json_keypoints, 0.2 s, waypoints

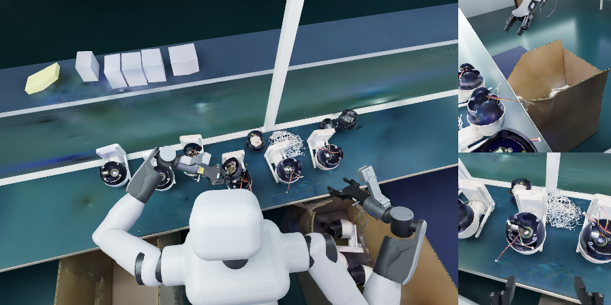R 259 -428 290, 76 32 -57, 37 -93 -2, 70. L 340 -5 260, -20 -85 -49, -93 31 -17, 9. Camera -131 18 1223, 53 -4 -85, -9 -100 -1
{"right": {"points": [168.2, -466.4, 358.2, 242.5, -386.4, 291.0, 275.9, -470.4, 288.8]}, "left": {"points": [363.0, 96.9, 318.4, 326.1, -0.7, 257.4, 353.0, -9.6, 262.3]}}

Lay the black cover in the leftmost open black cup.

{"left": {"points": [368.8, 60.2, 322.0, 329.8, -29.4, 251.6, 346.8, -38.6, 256.8]}}
